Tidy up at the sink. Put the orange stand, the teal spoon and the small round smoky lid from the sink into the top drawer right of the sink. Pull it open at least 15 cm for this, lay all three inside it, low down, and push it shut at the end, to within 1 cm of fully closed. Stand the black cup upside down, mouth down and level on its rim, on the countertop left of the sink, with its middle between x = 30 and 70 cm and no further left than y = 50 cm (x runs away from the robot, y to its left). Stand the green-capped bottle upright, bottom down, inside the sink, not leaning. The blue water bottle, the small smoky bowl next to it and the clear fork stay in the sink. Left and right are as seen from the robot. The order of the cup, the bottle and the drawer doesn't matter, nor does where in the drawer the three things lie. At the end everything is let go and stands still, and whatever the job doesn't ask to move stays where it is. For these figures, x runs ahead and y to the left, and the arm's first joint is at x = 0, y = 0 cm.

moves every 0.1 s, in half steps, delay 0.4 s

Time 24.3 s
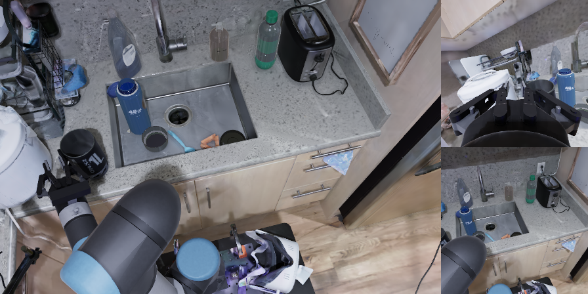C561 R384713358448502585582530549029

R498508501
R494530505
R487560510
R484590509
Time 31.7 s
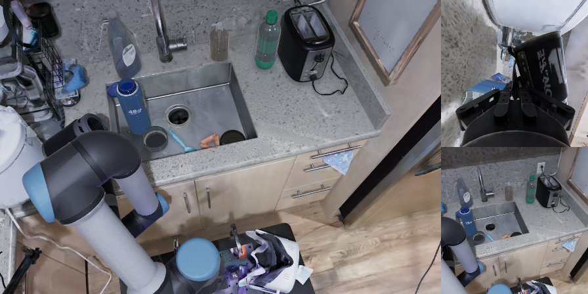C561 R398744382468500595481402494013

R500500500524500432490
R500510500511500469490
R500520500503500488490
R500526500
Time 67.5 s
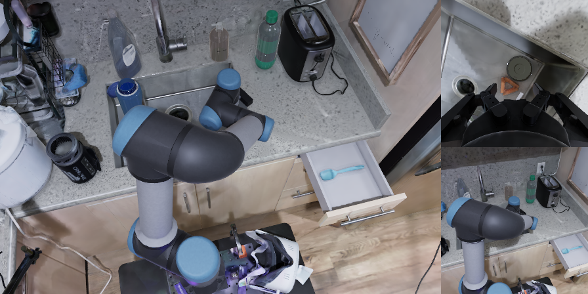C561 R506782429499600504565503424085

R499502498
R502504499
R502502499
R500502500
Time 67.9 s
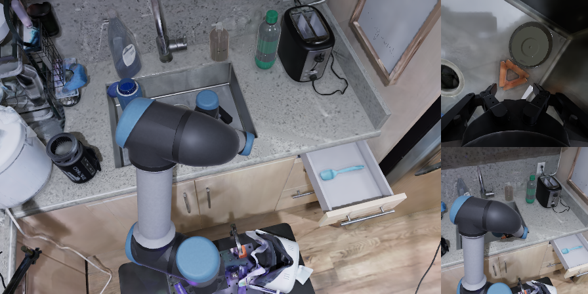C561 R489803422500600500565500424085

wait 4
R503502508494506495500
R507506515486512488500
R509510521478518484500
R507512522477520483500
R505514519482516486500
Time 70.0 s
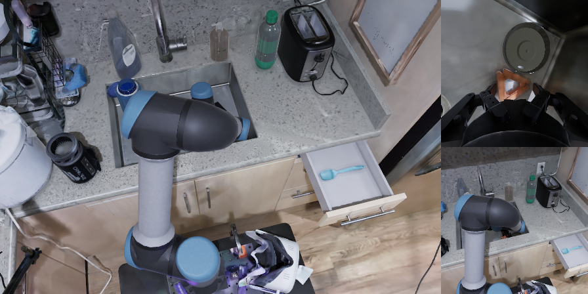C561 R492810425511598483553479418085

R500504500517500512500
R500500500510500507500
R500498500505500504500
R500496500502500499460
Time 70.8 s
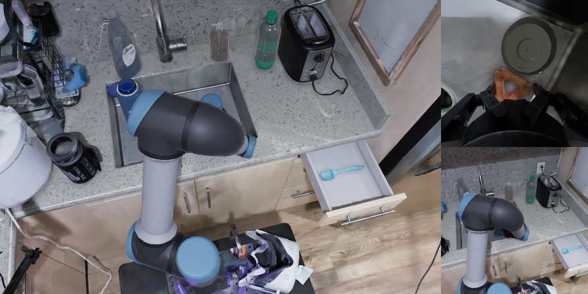C561 R492812425500600499554500416085

R500476500500500500460
R500468500
R498466501
R500466503
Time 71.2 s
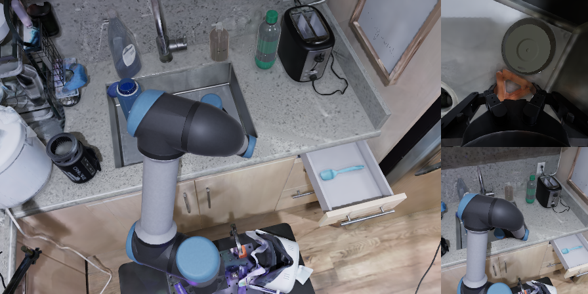C561 R492812425500600499554499416075

R500466503
R501478502
R501488502
hold
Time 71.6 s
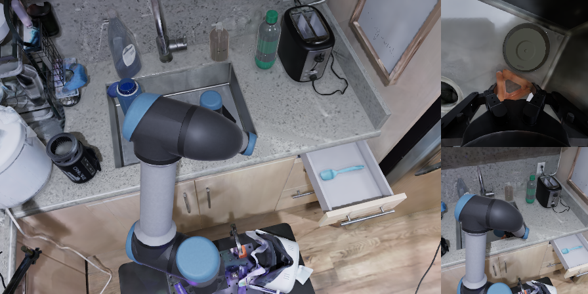C561 R492807424500600499554499416075

hold
R514478509503502500490
R553424523506506501490
R595356533508510501490
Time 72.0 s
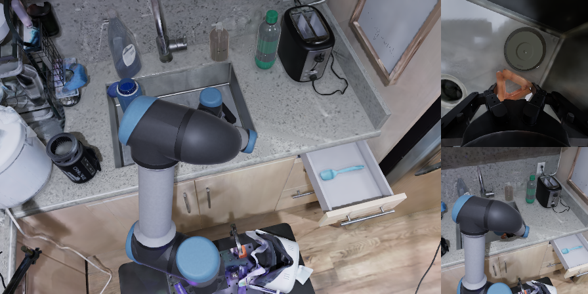C561 R492803424500600499554499416075

R622306528510512500490
R613306510510510500490
R579358498507508500490
R536432495506504501490
R510482500
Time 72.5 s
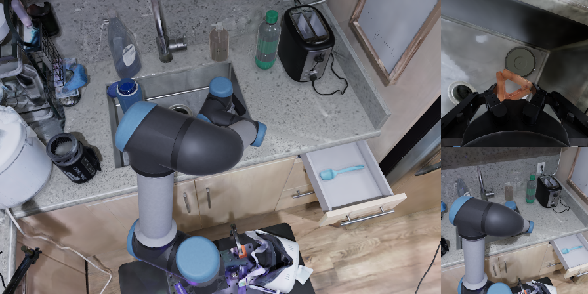C561 R500791427500600502552502414075

hold
hold
hold
R526498501498506501490
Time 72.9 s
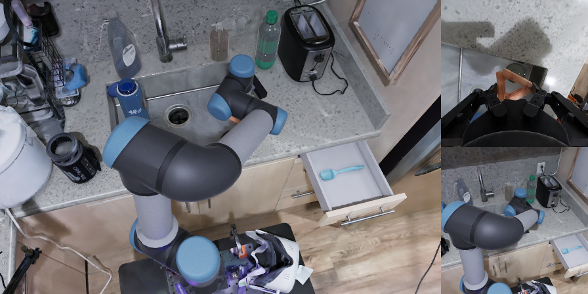C561 R516764428500600507547506412075

R590492497497522500490
R682484485496544501490
R761480457494564502490
R805478419492576503490
R702486435494552502490
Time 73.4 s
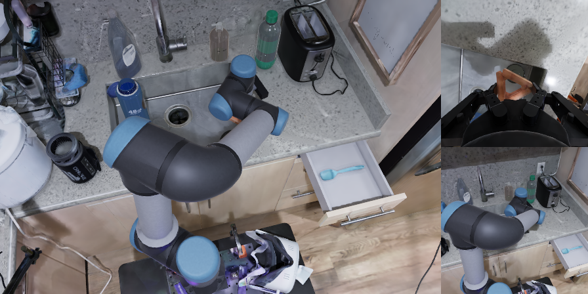C561 R516764429500600507546507412075

R694488415494550502490
R694488392495552504490
R729486361495560504490
R642492399497540502490
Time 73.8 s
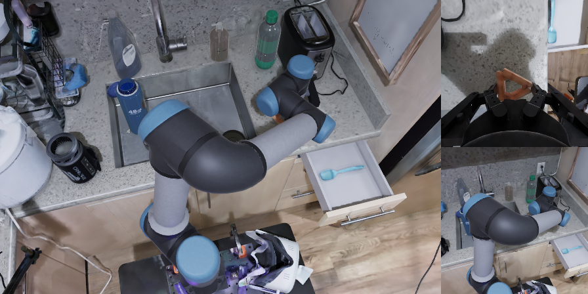C561 R563760420501600504508503400075

R562498453498518501490
R515502486
hold
hold
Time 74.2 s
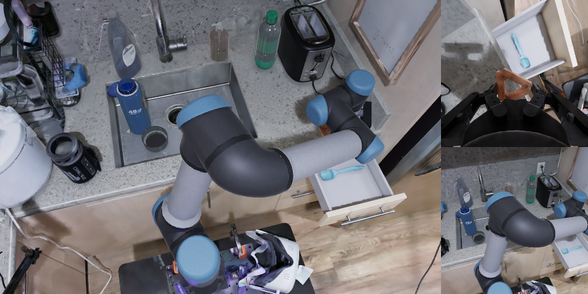C561 R598757401500600501476501403075

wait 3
R522526489498504501490
R574582461498512501490
R632652422500524500490
R658698387499530498490
R639698376499530498490
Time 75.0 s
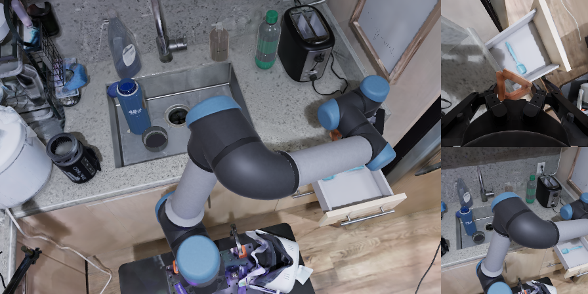C561 R603757397500600500471500404075

R590646404500520500490
R541570451500510500490
R509518488
hold
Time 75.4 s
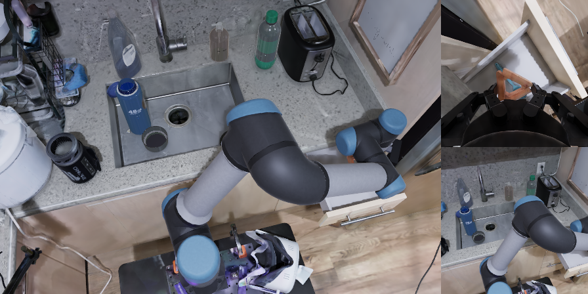C561 R622779385500600500460500408075

hold
hold
R498510501
R498520501
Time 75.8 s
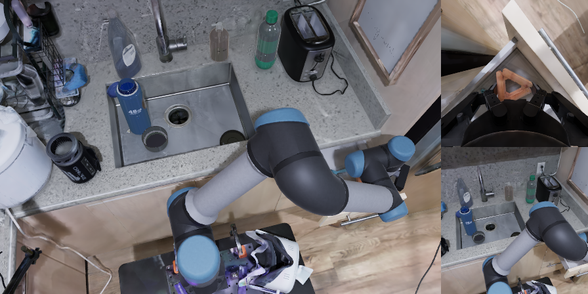C561 R633797373500600499452499412075

R500528500
R500528500
R498522501
R498518501
R498510501500500500514
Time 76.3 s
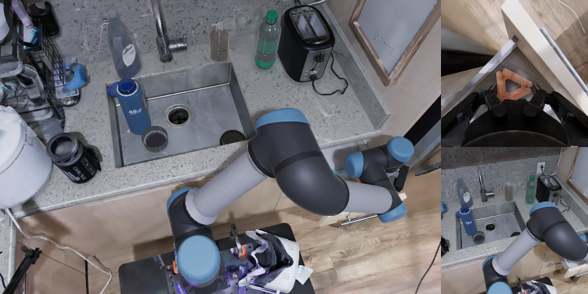C561 R633799373500600499452499412075

R498504501500500500510
R498500501500500500510
R498500501500500500508
R500488500
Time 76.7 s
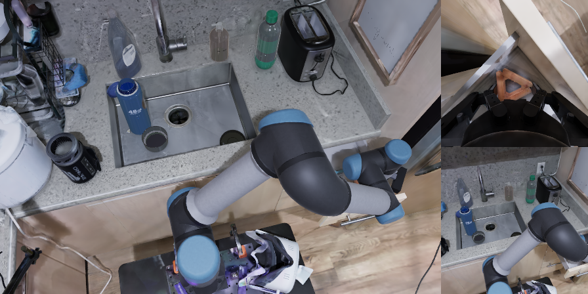C561 R633803373500600499452500412075

R500476500
R500466500500500500496
R500462500
R501462502502500499474
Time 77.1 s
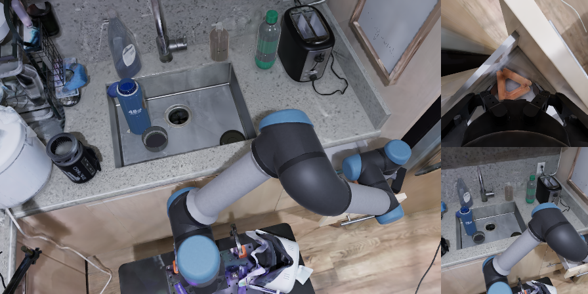C561 R633803373500600499452499412085

R503460500502500499477
R503460500502500499460
R503460500500500500467
R503472500500500500474
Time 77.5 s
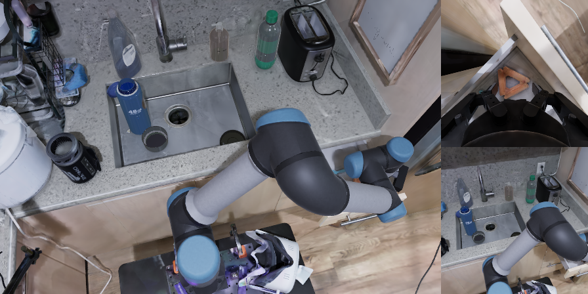C561 R633799373499600499452499412081

R504484499500500500487
R503492500
R503492500
R503492500
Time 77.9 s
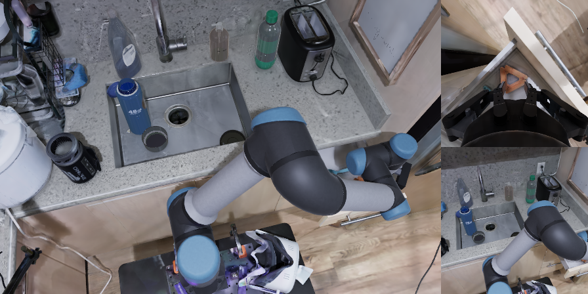C561 R633794373499600500452500412046

R503494500
R502496499
hold
hold
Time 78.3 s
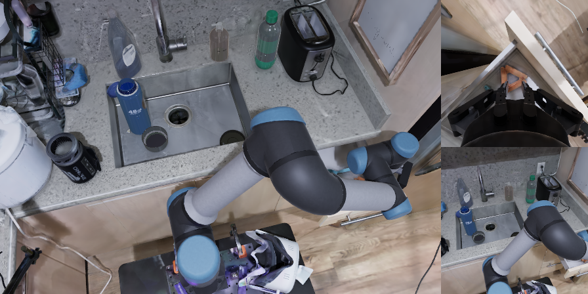C561 R633792373499600500452499412033

hold
hold
R487488512500496500500
R451456545500488500500
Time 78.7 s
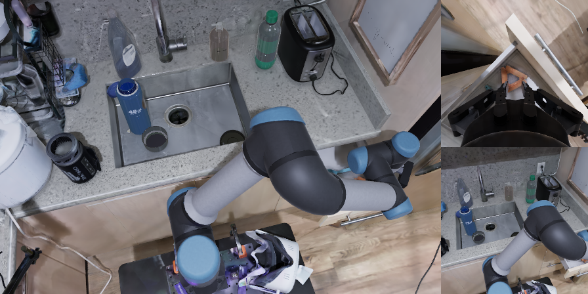C561 R633791373499600500452500412033

R397412586499474498500
R339372615499462498500
R288348624499452498500
R248338614500446500500
R328398568500464500500
R318406548500464500500
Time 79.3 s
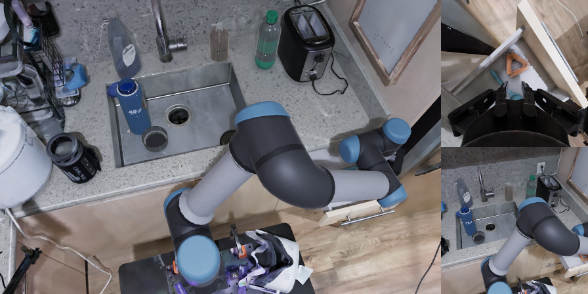C561 R626784380500600500458500409033

R294406534499460498500
R319418527499464498500
R339434507500468500500
R343444492500468500500
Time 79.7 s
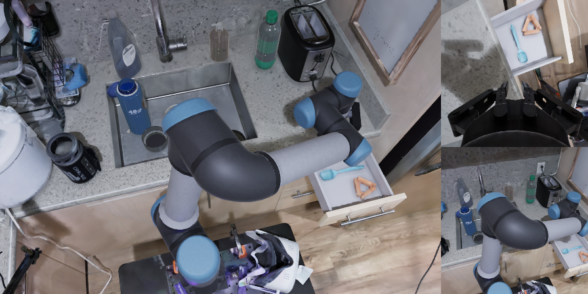C561 R585756401500600500488500401033

R318434485500464500500
R385462484499476498500
R448486492500490500500
R488500497
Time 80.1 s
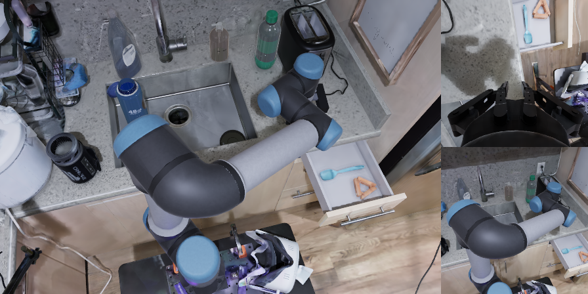C561 R553742404501600500510499400033

R500504500
hold
hold
hold
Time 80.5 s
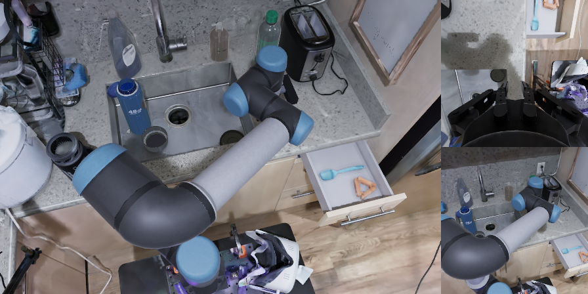C561 R533735402502600500523500403033

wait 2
R497516512498494501500
R487552540498478501500
R471604577498456501500
R447654606500436500500
R419690615500422500500
R393708604500416500500
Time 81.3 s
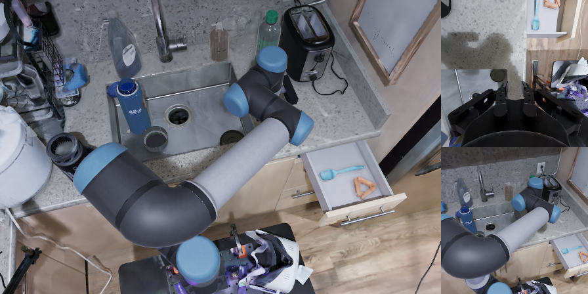C561 R533737403501600500526500403033

R377708583498418501500
R377690556500426503500
R393654531500440503500
R427598513498460501500
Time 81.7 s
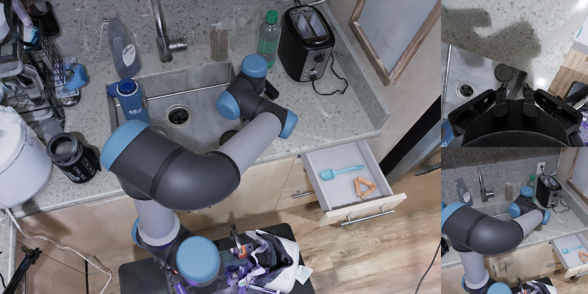C561 R522765422501600500562499421033

R465544504498482501500
R491512502
hold
hold
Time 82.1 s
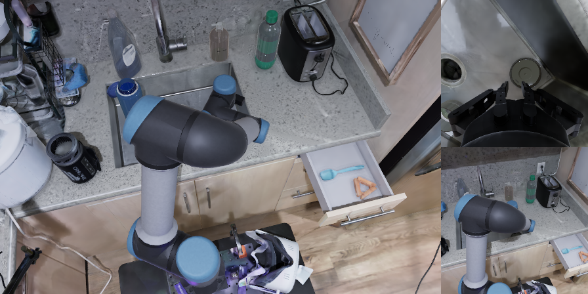C561 R502797432500600500589500455033

hold
hold
R504506509
R508512517
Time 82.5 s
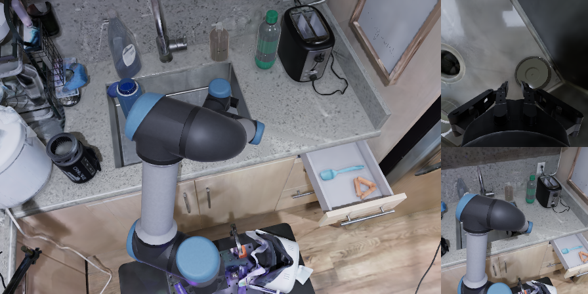C561 R499800432500600500592500460033

R507518520
R506518518
R504520512
R503522508
R501522502
R501522502
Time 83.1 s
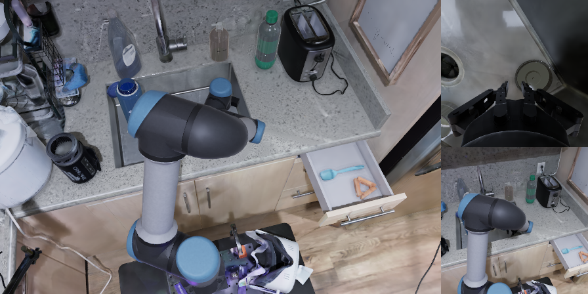C561 R500802434500600500592500460033

R500516500
R500514500
R500506500500500500492
R499504498500500500492
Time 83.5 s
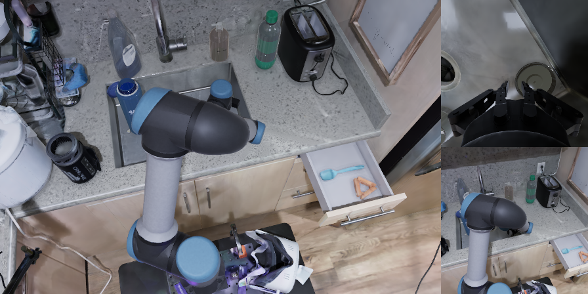C561 R500806435500600500592500460033

R499500498500500500485
R499500498500500500492
R500500500500500500483
R500498500500500500490
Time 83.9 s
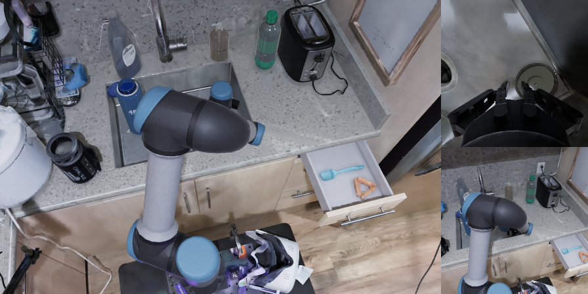C561 R500808436500600500592500460032

R500498500500500500483
R500496500500500500492
R500494500500500500493
R500490500500500500494
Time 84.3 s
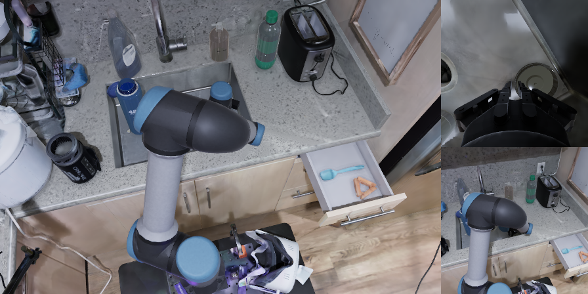C561 R500808435500600500592500460013

R500482500500500500494
R500474500500500500494
R501468502
R501468502
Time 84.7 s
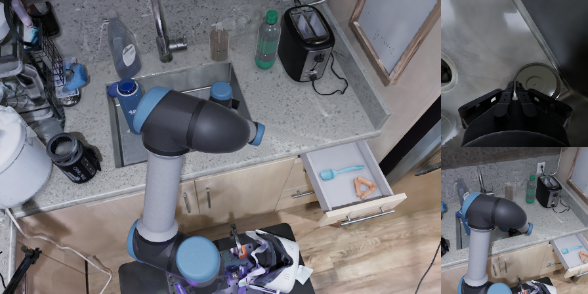C561 R500808435500600500592500460006

R502468503
R501468502
R502478503
R501488502
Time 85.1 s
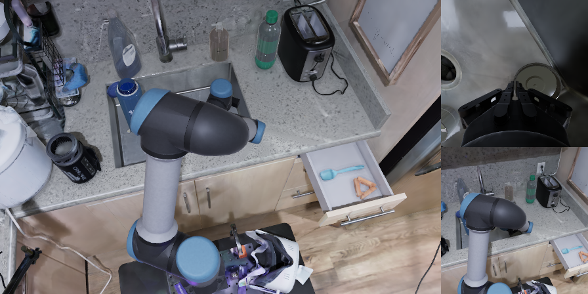C561 R500805435499600499592500460006

R502496503
R501496502
hold
R498474501
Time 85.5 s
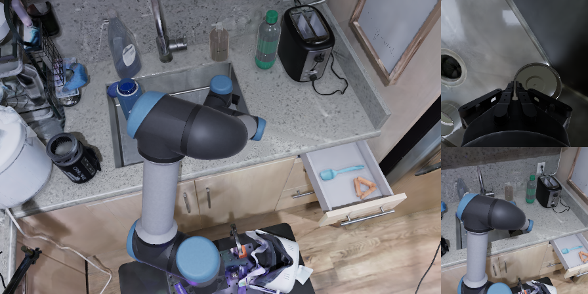C561 R500800435500600500592500460006

R494414499504498499494
R484342492507496500494
R476298478509492498494
R470306467507492500494
R477362470506494498494
R488434484
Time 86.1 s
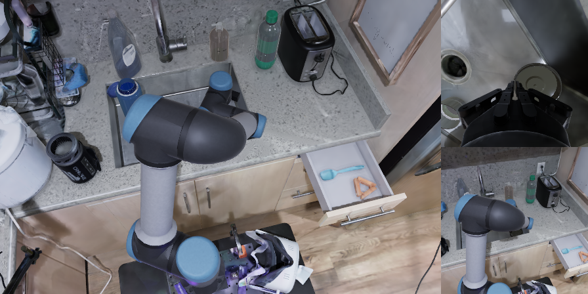C561 R500795435500600500592500460006

R496482495
hold
hold
hold
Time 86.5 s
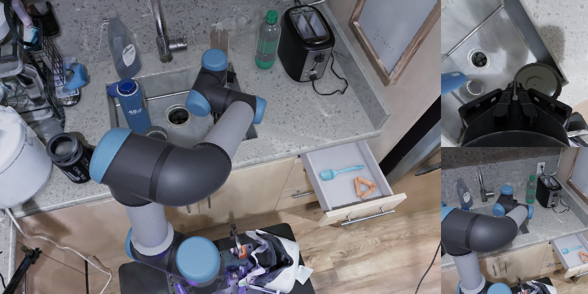C561 R495761430500600505593502464006

R515498503500504500495
R562498508498518501495
R628496513500538503495
R694494508500556503495
R745494492501568502495
R777496468500576500495
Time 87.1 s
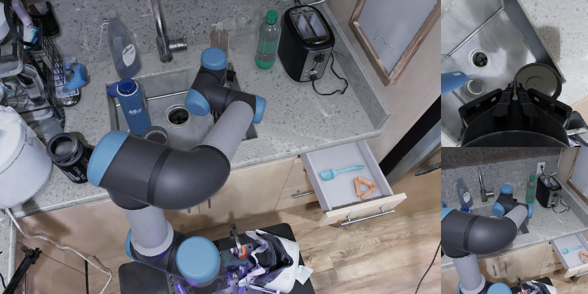C561 R497759430501600505593501463005

R792498438500582500495
R788498409500582503495
R766500388500576503495
R726502381500566503495
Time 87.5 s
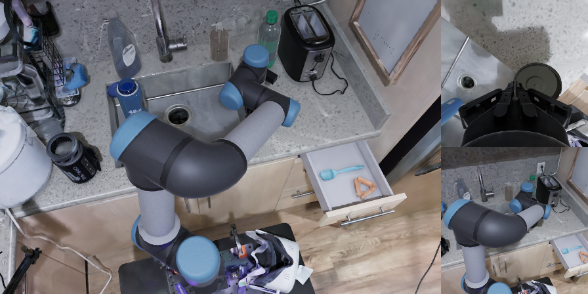C561 R532758430501600505574503433005

R671504395500552500495
R605504427500532500495
R547502466500514500495
R514502492
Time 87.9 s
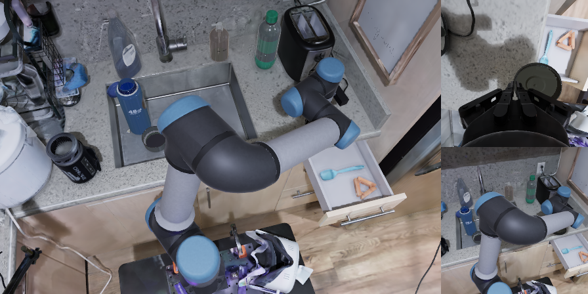C561 R578757416503600504538503407005

hold
R502504499
hold
hold
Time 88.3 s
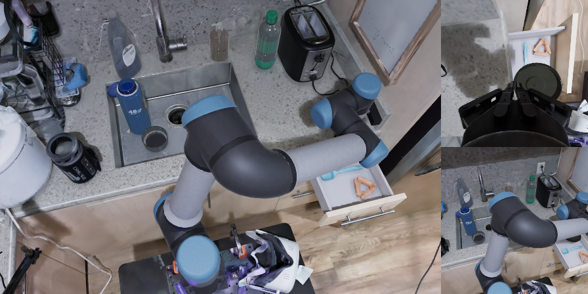C561 R601757402504600504515503401005

R513526488501510502495
R540580457504532502495
R567646416506556505495
R574682386508572504495
R556674382508570504495
R531622411505552504495
R510558457502524503495
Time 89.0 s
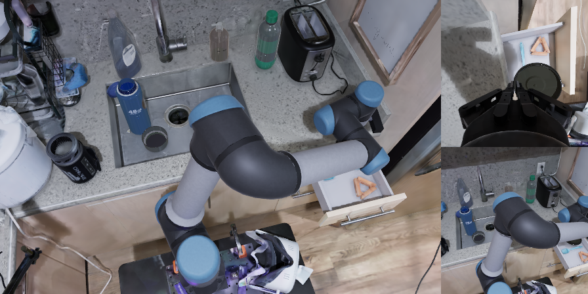C561 R606766397503600505503505400005

R500516490501506502495
R497504500
hold
hold
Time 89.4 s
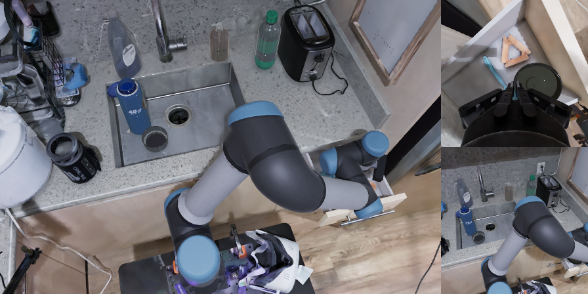C561 R615792379503600508465508407005

hold
hold
hold
hold
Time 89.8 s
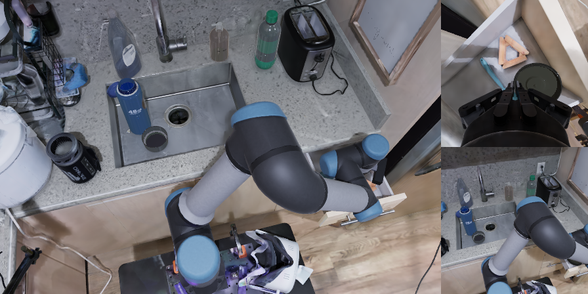C561 R615793379503600508464509407005

R500510500
R500520500
R500528500
R500526500
R500522500
R498516501
R497508500500500500516
R499504498500500500516
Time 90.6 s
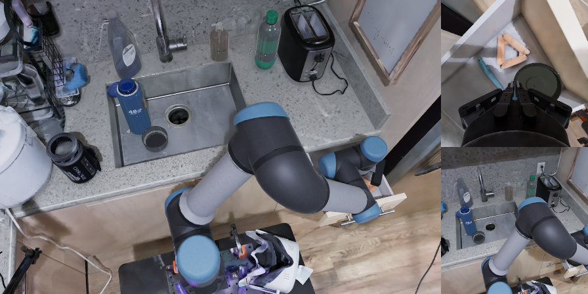C561 R615797379503600508464509407005

R500500500500500500516
R501498502500500500506
R501486502
R501474502
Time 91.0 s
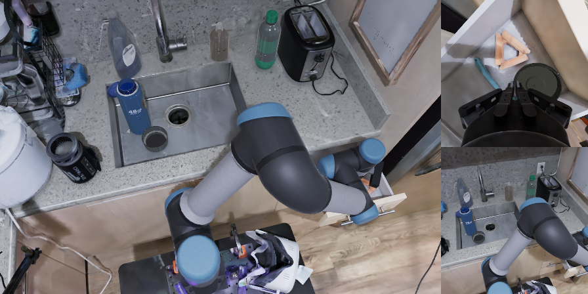C561 R615799379503600508464509407005

R501466502
R501464502
R501462502500500500509
R501460502500500500509
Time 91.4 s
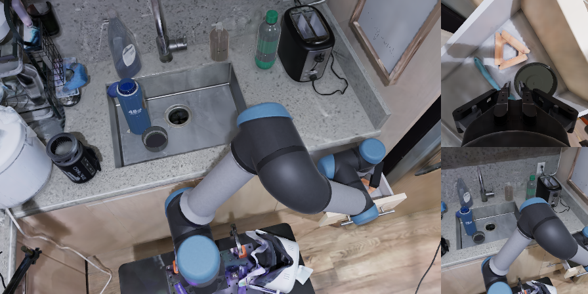C561 R615799378503600508464509407021

R504460502500500500508
R504460502
R504472502
R501484502
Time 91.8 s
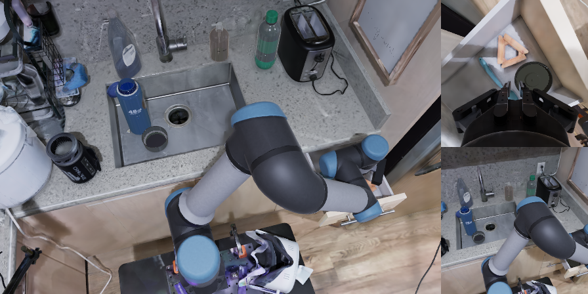C561 R615794378503600508464508407021

R501494502
R501494502
R501494502
R501494502
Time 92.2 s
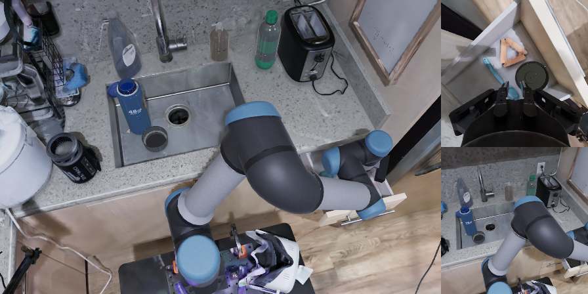C561 R615788378502600508464508407030

R501496502
hold
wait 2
R511490484504510502500
R533468445513534510500
